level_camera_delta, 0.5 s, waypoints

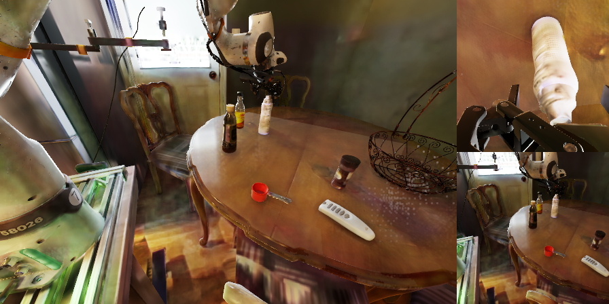R 188 227 812, 24 93 28, -75 -1 66, 87. Camera 412, 1 55 84, 100 -1 0

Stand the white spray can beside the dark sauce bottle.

R513533513500500498499
